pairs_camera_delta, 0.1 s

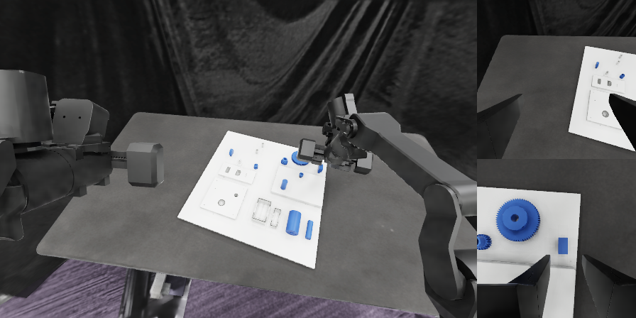R 264 14 615, 11 30 95, 96 21 -17, 31. L -200 -9 366, 7 -19 98, 100 7 -5, 86. Camera 555, -1 -64 -77

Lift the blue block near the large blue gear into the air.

R: position x=+0 y=+4 z=+12 rotation rx=-0.2 ry=+0.4 rz=+0.4 grip=+1 | L: position x=+0 y=+0 z=+0
